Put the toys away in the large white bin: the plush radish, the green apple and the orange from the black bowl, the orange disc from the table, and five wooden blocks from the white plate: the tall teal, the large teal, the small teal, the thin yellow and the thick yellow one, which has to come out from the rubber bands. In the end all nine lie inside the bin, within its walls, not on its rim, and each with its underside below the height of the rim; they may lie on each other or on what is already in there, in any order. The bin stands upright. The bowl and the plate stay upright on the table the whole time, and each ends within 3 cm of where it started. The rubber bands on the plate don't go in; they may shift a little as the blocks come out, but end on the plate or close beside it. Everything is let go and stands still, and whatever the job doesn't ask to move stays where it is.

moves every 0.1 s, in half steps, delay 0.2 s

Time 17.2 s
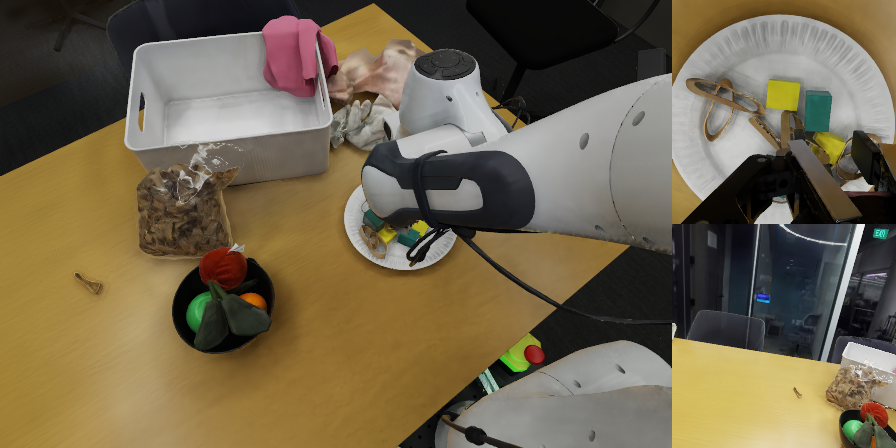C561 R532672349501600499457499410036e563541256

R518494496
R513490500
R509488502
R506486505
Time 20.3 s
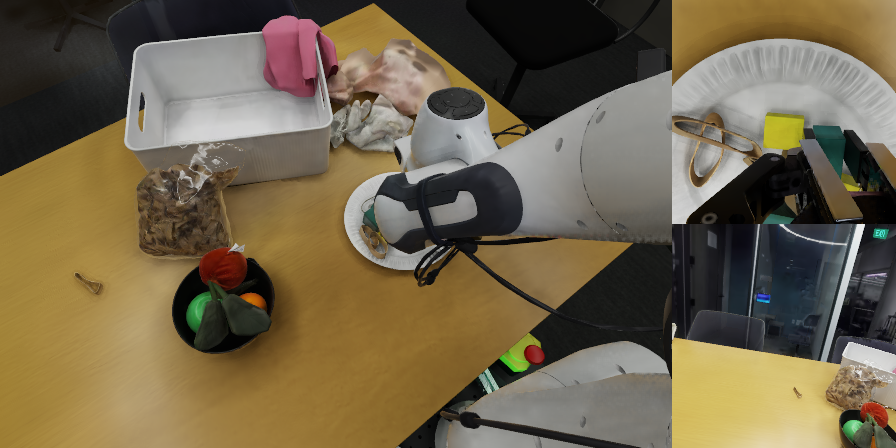C561 R536684347500600500455500411023e561541263

R497504500499504502478
R498504499
R498504496
R498504496
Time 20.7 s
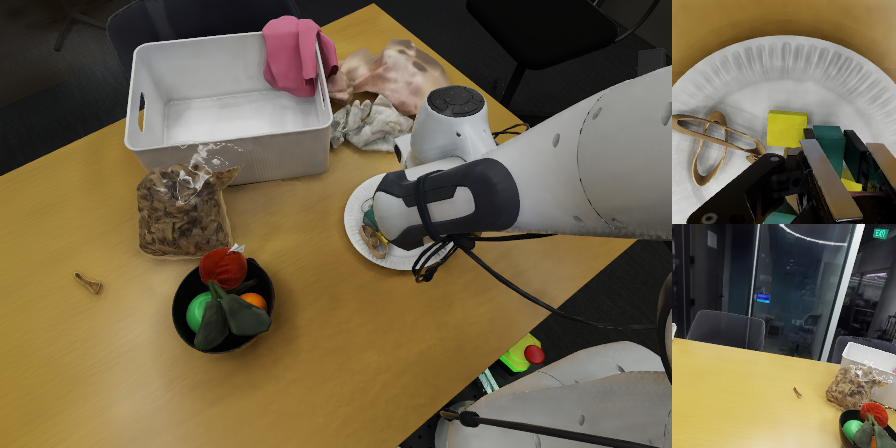C561 R536684348500600500454500411023e561541263

R498504496
R498478496
R498454496
R497410498
R497368498
R477348508
R458344516
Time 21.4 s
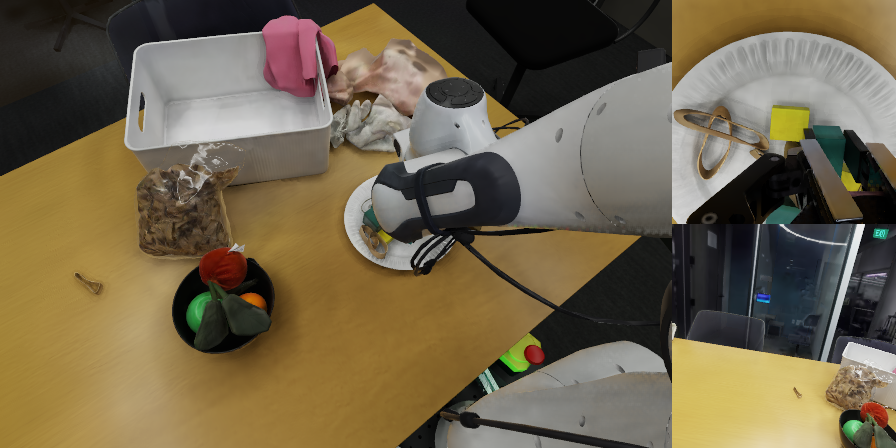C561 R535680349500600499454499411022e562541262

R442372521
R434406528
R432432534
R451456526
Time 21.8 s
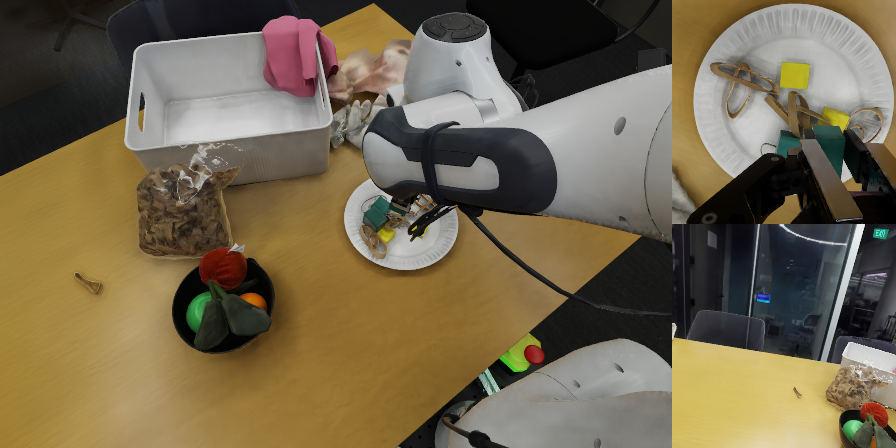C561 R529661354499600500454500411022e565541254

R450462533
R447462538496502495490
R439456544496502495490
R449460534
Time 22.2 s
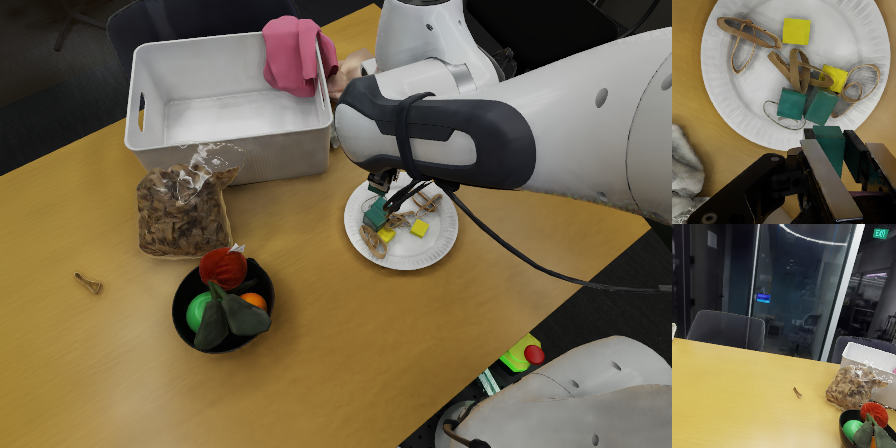C561 R519655359498600502455501411022e563541257

R448458536
R447456538
R440450543
R452454534
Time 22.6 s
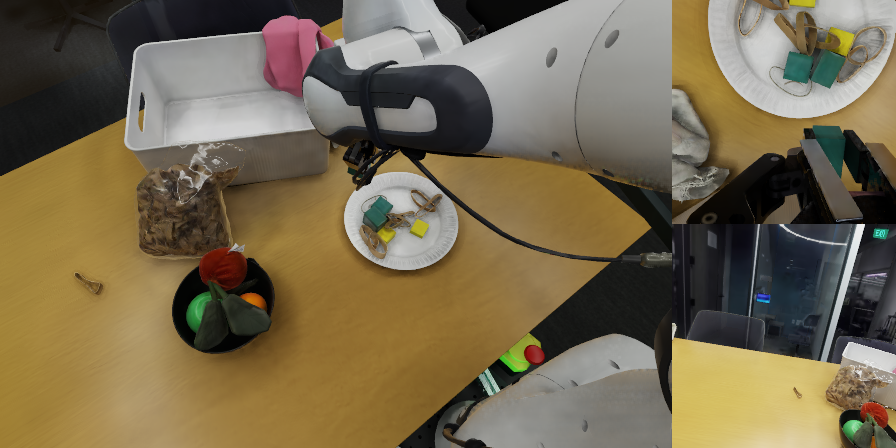C561 R510651366499600501455501411022e559541264

R450454537
R447452540
R439448544
R452454534
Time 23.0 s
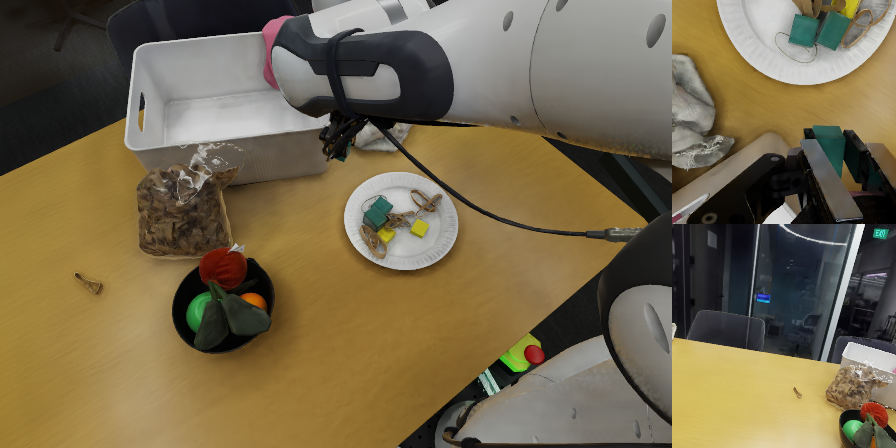C561 R501646372499600501455501411022e554542270

R448462539
R445470544
R438472549
R430474553
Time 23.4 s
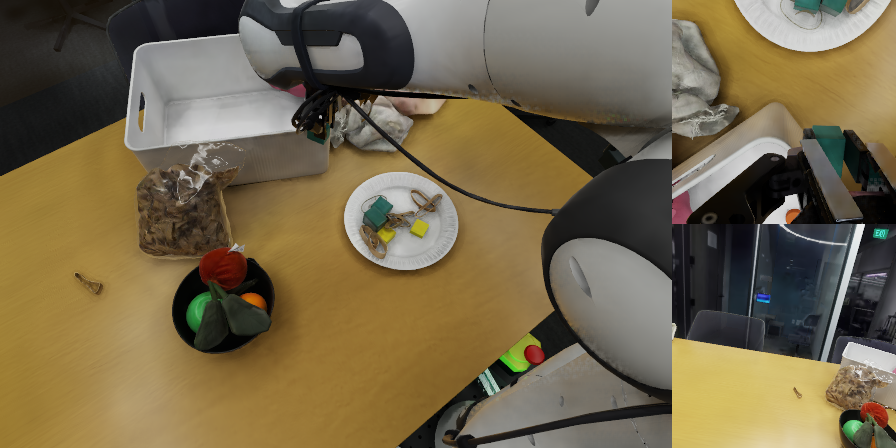C561 R492642378499600501455501411022e549543277

R428476556
R428476556
R430484557
R431490558
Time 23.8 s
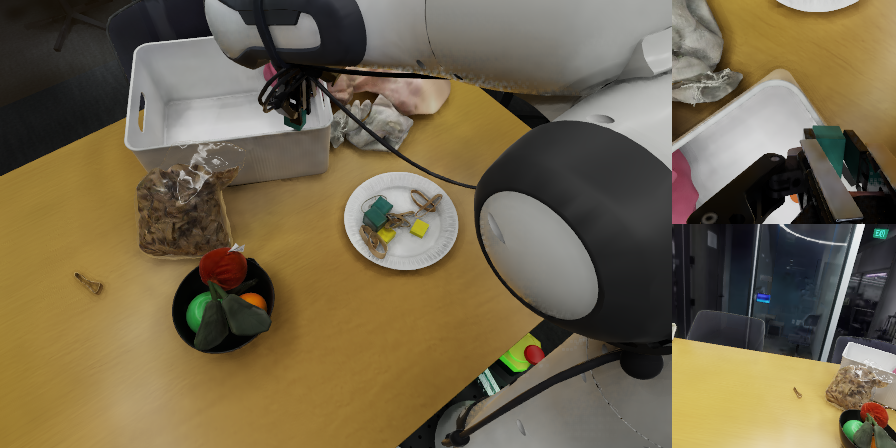C561 R481642386499600501455501411022e543547286

R434496558
R440514553
R450530547
R459540542
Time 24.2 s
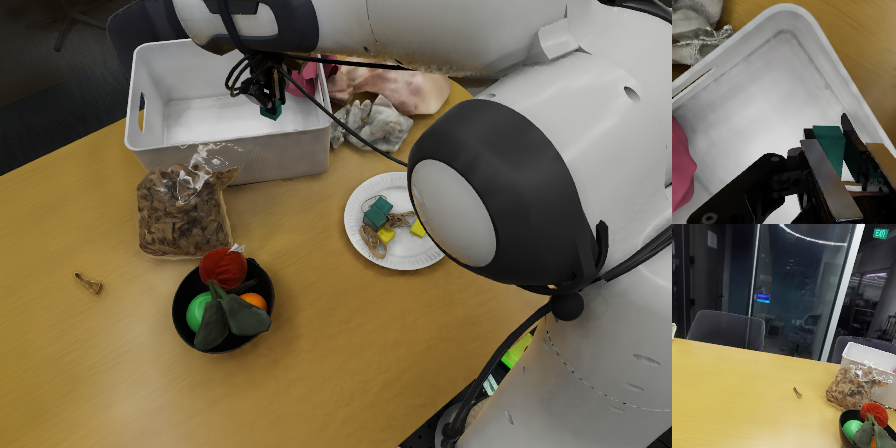C561 R469645394499600501455500411022e535553296

R466548539
R467550540
R467550540
R470552540
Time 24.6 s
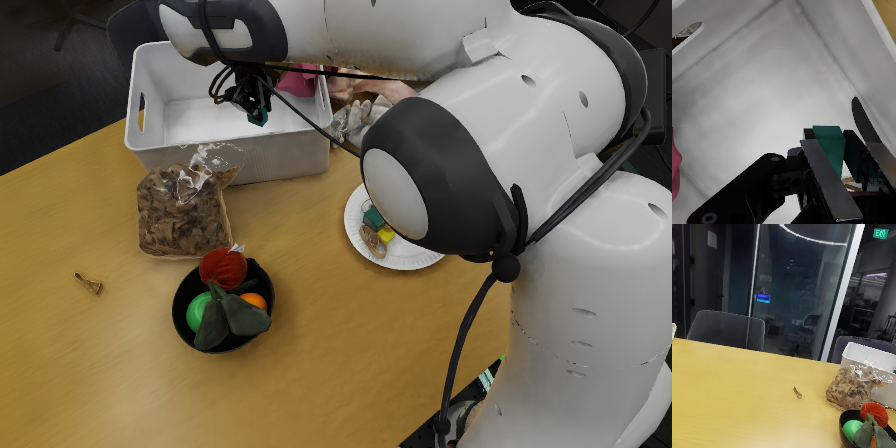C561 R462656399500600499455499411022e529560304

R472552537
R475550536
R484526531
R491518528
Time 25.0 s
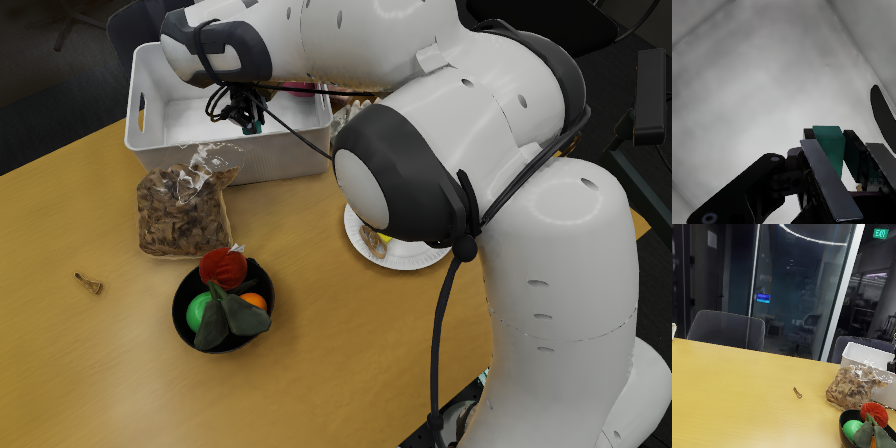C561 R456669402500600498455498411022e524568310

R495512526
R498508523
R499506522
R500500520
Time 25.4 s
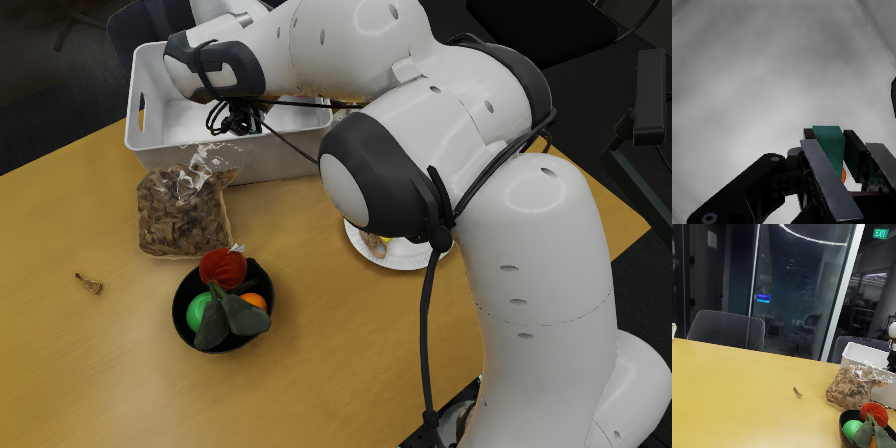C561 R454678404500600498455498411022e521573314

R501492518
R502486517
R505484516
R506484515
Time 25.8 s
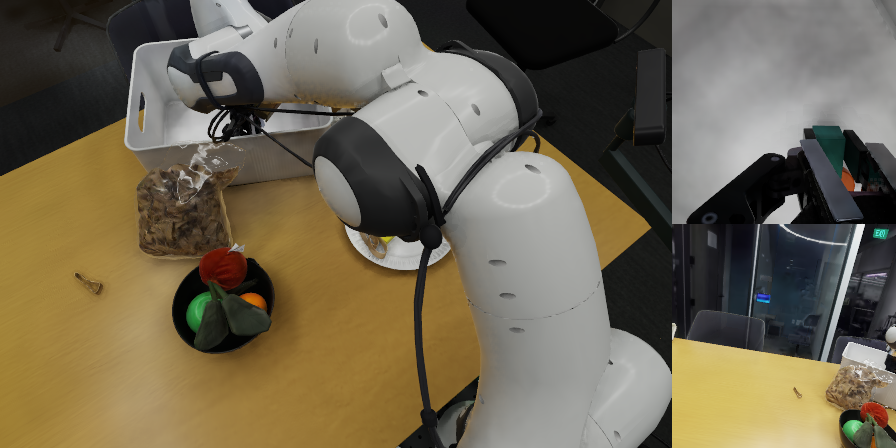C561 R453683405500600498455498411022e520576315

R506486515
R506492515
R508492513
R508492513
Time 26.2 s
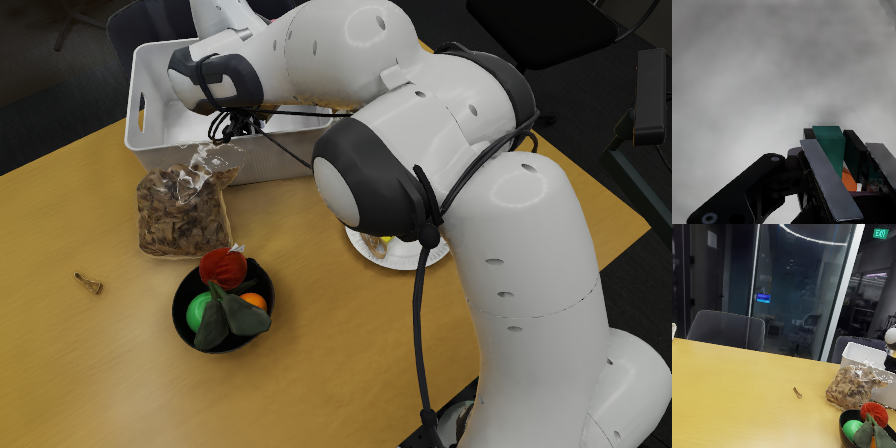C561 R452684405500600498455498411022e519577316

R508492513
R508492513
R508492513
R509492512
R509492512
R509492512
R509492512
R509492512503502500522
R509492512503502500522
R512464511503502500522
R512432511503502500514
R526382502
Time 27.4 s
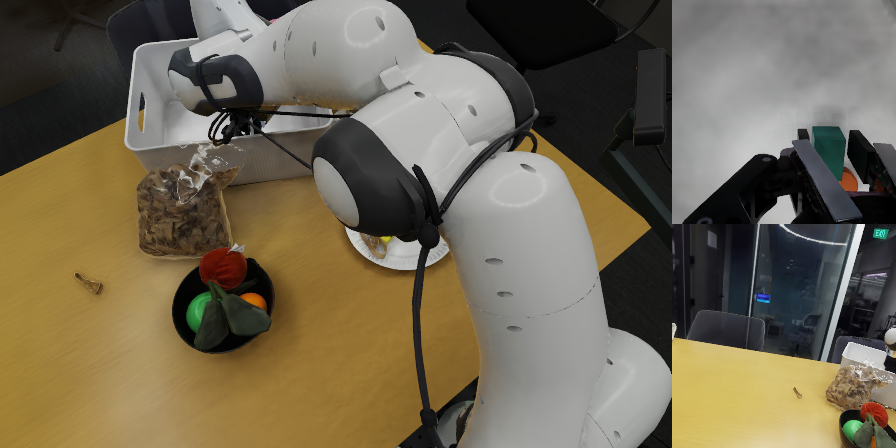C561 R452685405500600498455498411037e519577316

R543342490
R545360484
R564352468
R579354452
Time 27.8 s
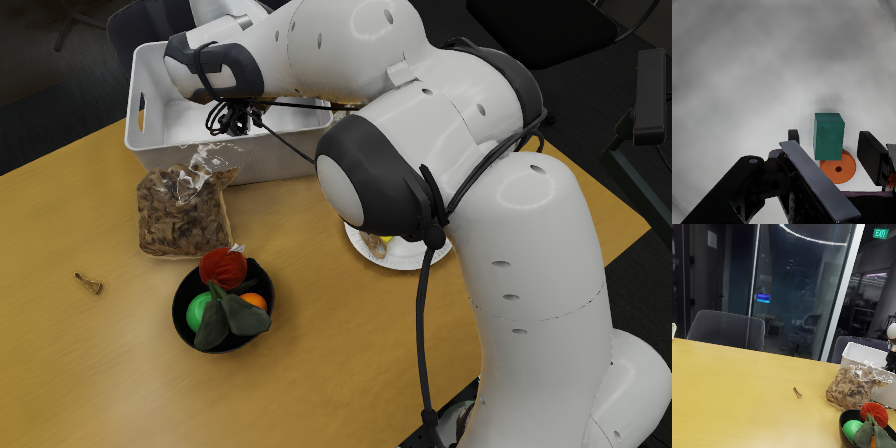C561 R452675407499600500454499411045e521574314

R596358439
R582390444
R588392439
R595418434498496496500
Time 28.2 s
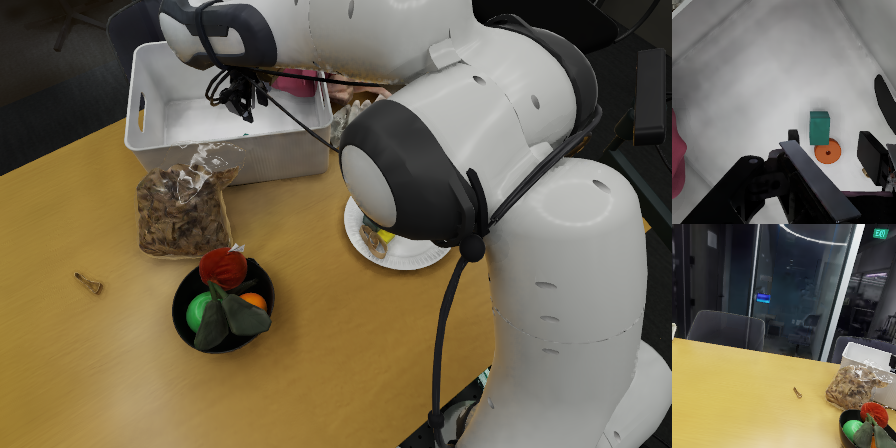C561 R459658404498600500452500412045e526565308

R604434428
R586452439
R592464437500496497500
R595472434
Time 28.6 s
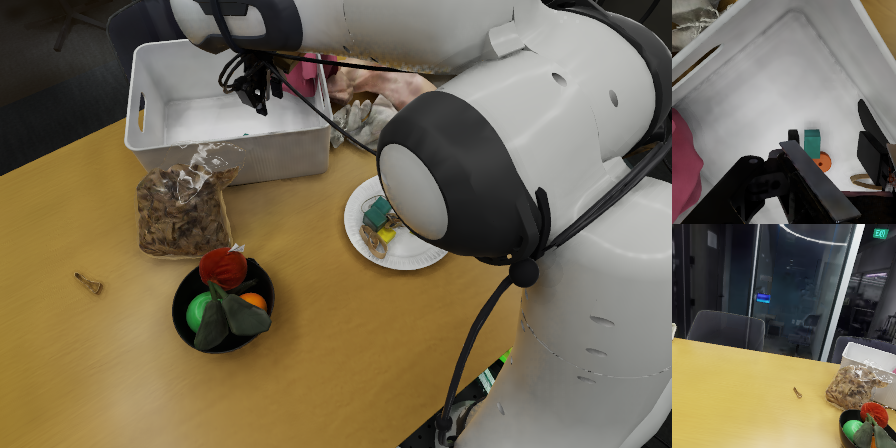C561 R468649399499600500451500413045e533556301

R603478432
R610478430
R614476428502498501500
R614474425
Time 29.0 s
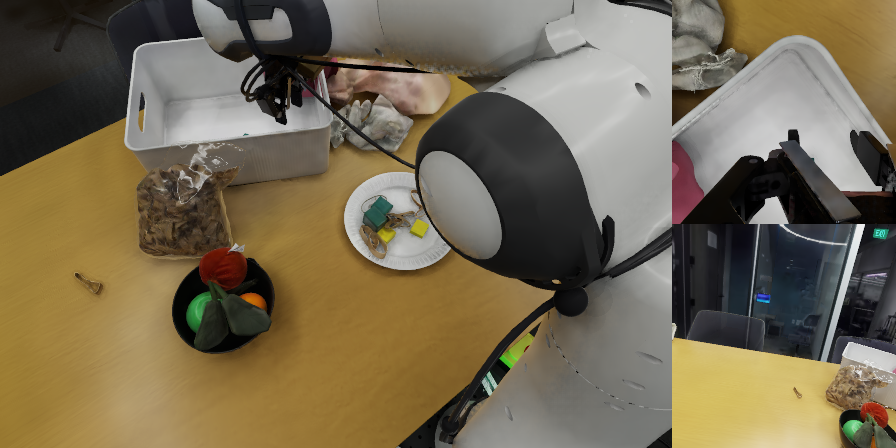C561 R478649392500600499451499413045e539551294

R612478424
R609482424
R605488424
R601502426
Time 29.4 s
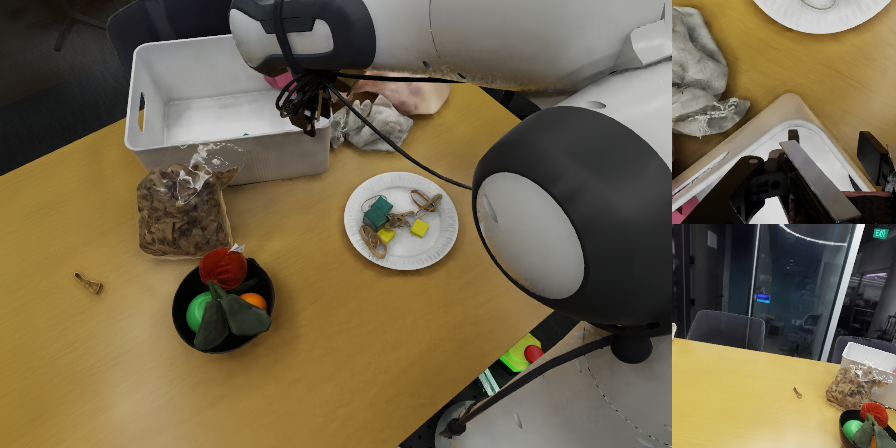C561 R491649385501600498450499413045e545546286

R597514428503498502500
R592524431
R590530433
R592532434
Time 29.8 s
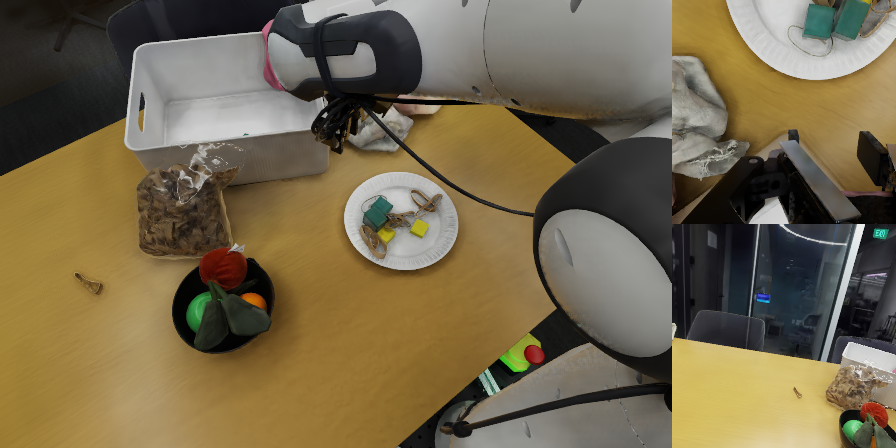C561 R503652377501600498449499414045e551543278

R591530436504496501500
R594530435504496501500
R594528435504496501500
R592528437504496501500
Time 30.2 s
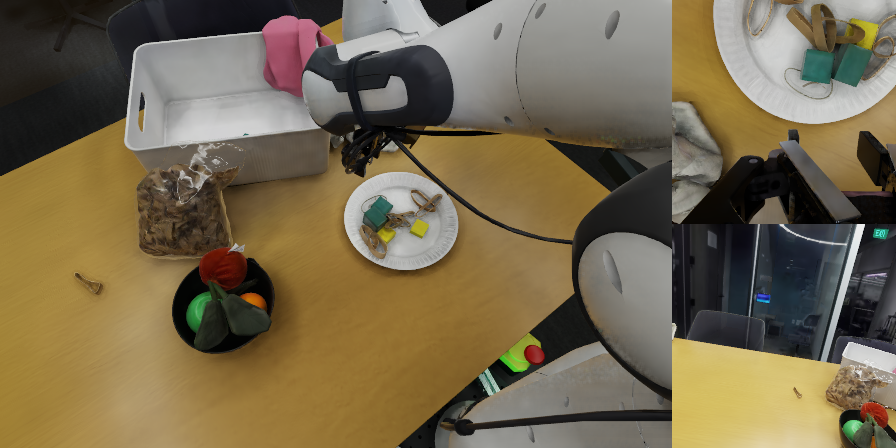C561 R514660371500600498448498415045e554542273

R592528437506494499500
R590528437506494499500
R583526440506494499500
R568514449504494501500
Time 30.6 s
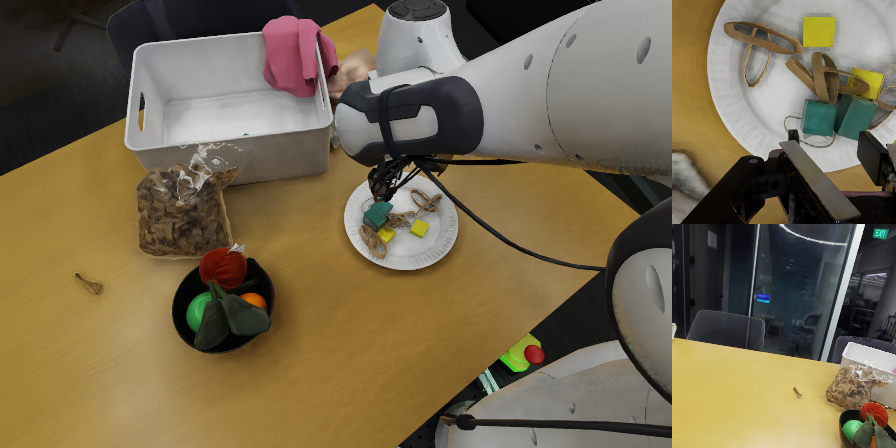C561 R524668364500600497447498415045e557541269

R559508454504494501500
R552502461506494499500
R546500465506494499500
R542498467506494499500
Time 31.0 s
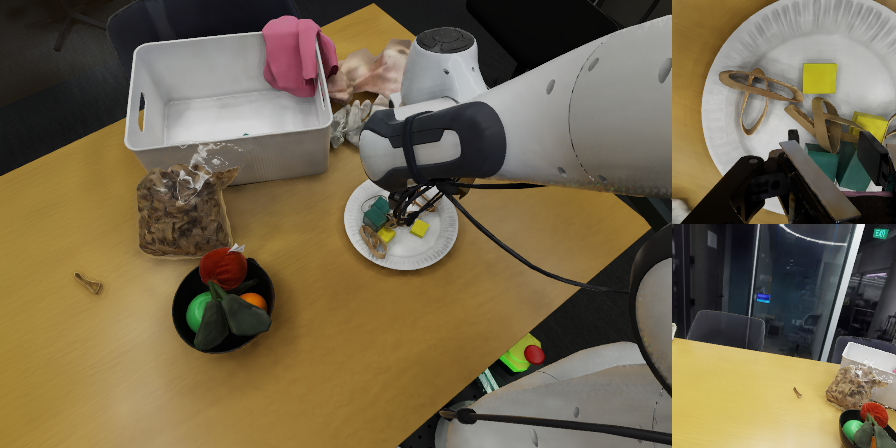C561 R532674359500600497447498415045e559541267

R538496469504494501500
R537494470504492501500
R535492474504492501500
R535490474506492499500
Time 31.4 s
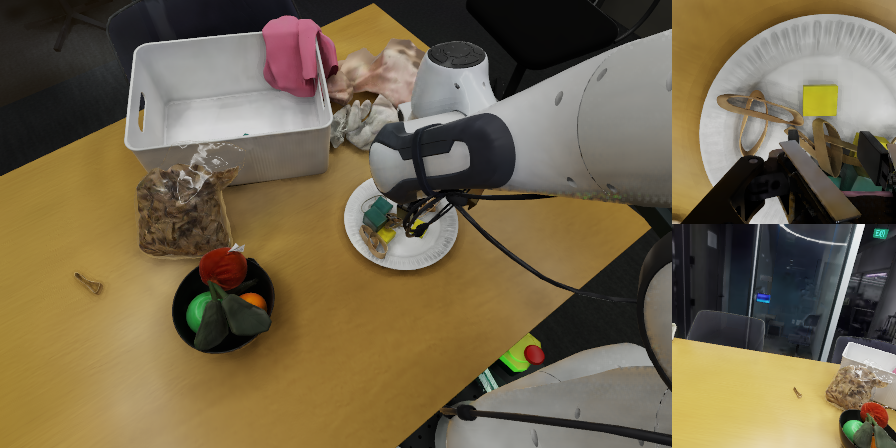C561 R536677357500600498446498416045e560541266

R532490474506494499500
R529488474506494499500
R525486476504494501500
R523484480504494501500
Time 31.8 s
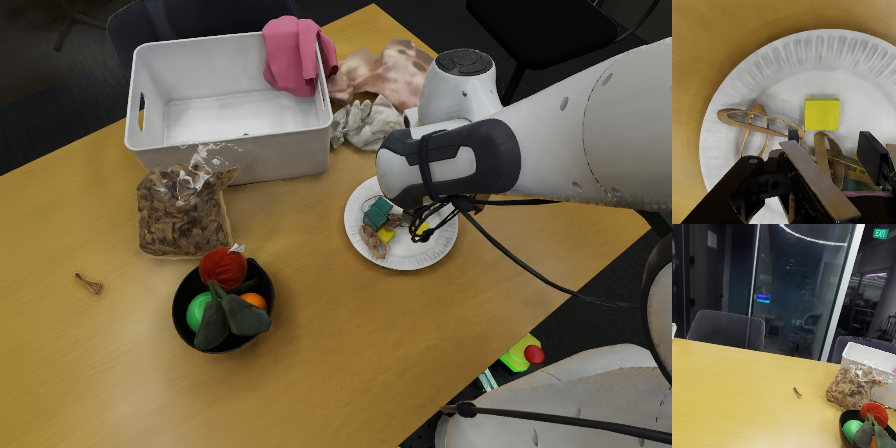C561 R538678355500600498447498415045e560541265

R520482483504494501500
R518480483504494501500
R518480483504492501500
R518480483504492501500
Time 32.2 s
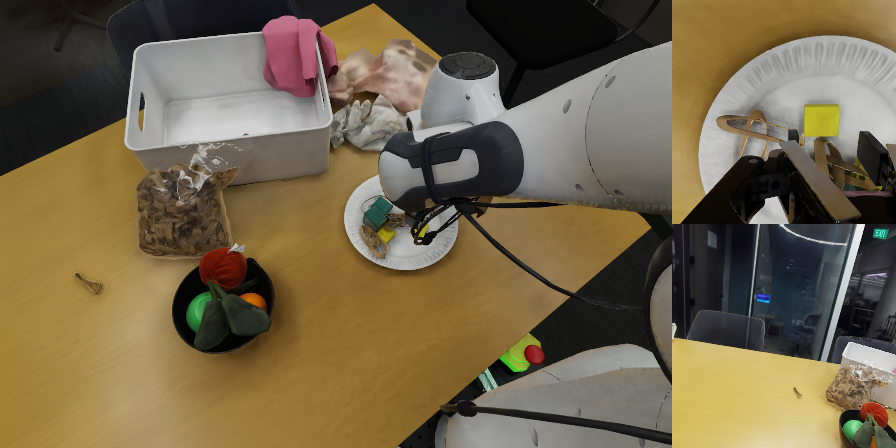C561 R539679355500600498446498416045e561541265

R516480485504494501500
R510480490
R504484495
R498488499
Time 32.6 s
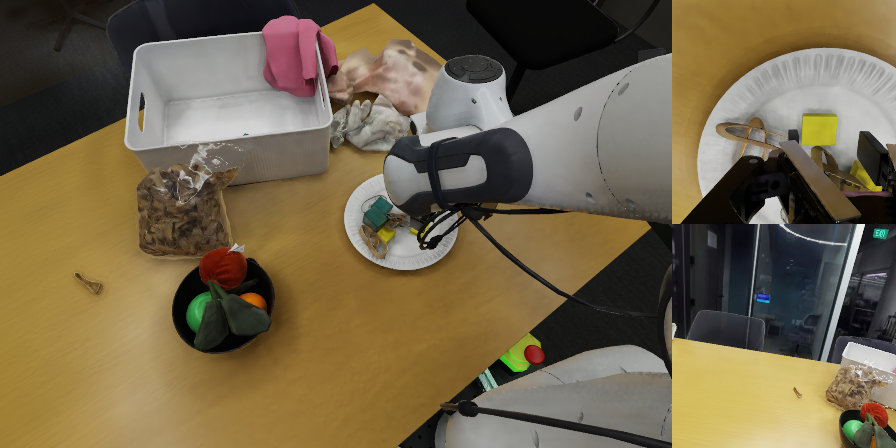C561 R541678353500600498449499414045e562541263

R499496502
hold
R500504503
R500504503
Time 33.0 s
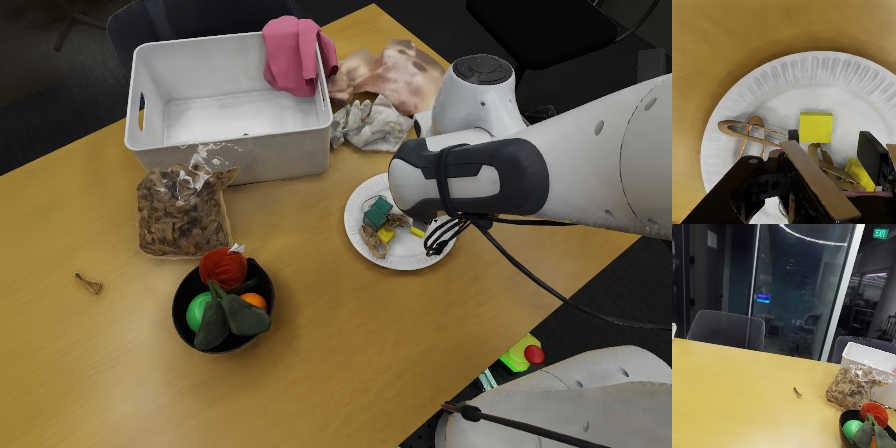C561 R541676352499600501449500414045e563541258

R500504503
R499504504
R499504504
R498504506
R498504506
R498504506
R498502506
R499502504
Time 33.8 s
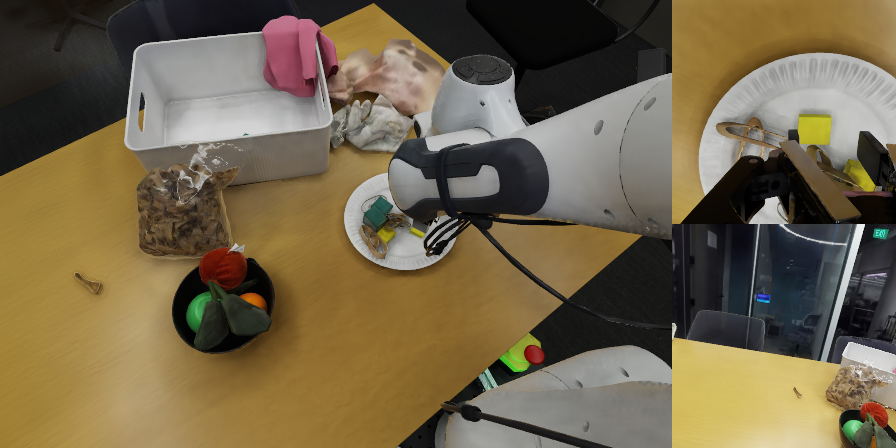C561 R542676352499600500449500414045e563541259

hold
hold
hold
hold
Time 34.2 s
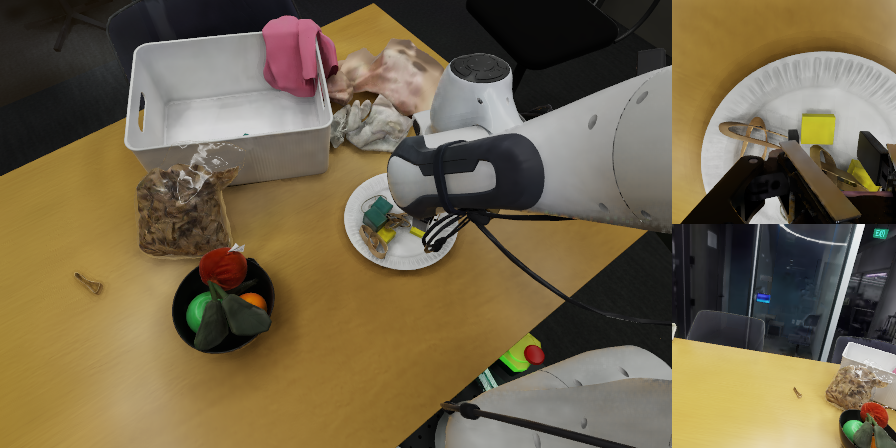C561 R542676353500600500449499414045e562541260

hold
R498518499
R498536499
R498554499
R498566499
R498566499
R497562498
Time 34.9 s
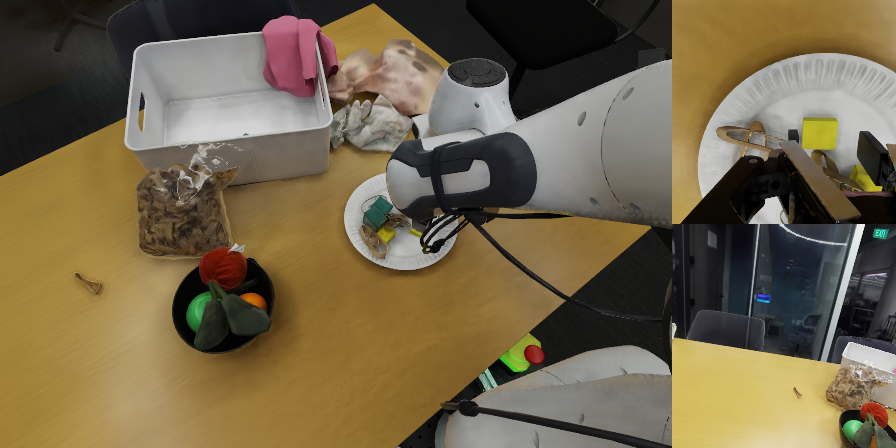C561 R542680353500600499449499414045e561541263

R497542498
R497524498
R494510498
R493502500
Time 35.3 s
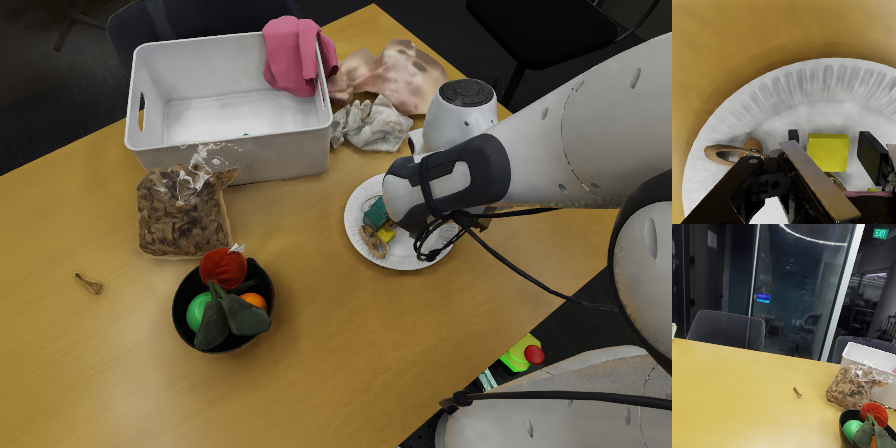C561 R542688353501600498450499414045e559541271

R493500500505502504500
R495500496
R496500495503502502460
R498500493500502503460
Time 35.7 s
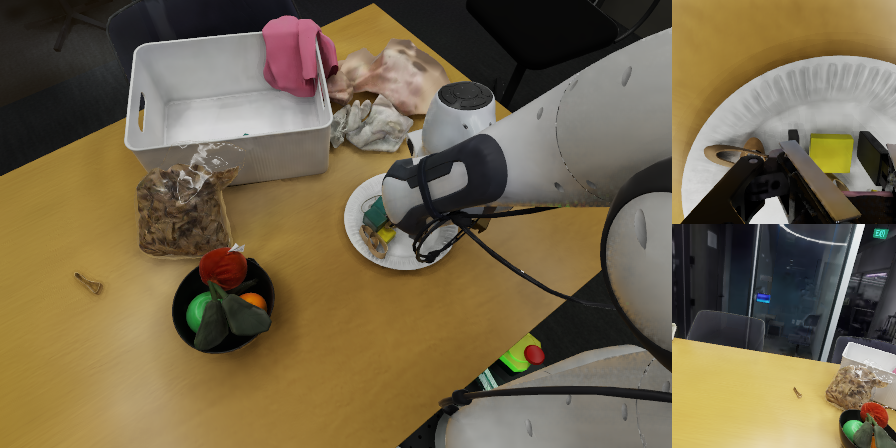C561 R542688353501600499450500414045e558542272

R498498493500500503460
R498496496500500500471
R498496496500500500471
R498496496500500500471
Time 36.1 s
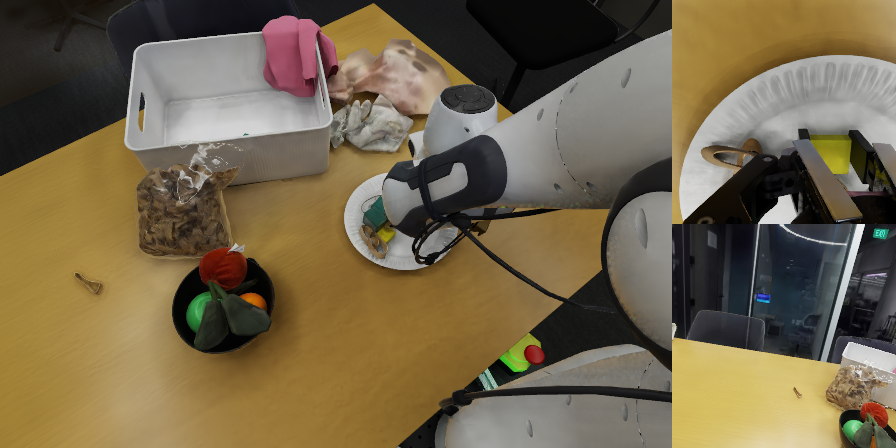C561 R542689353500600500449500414030e558542272

R501496496
R500496497
hold
hold
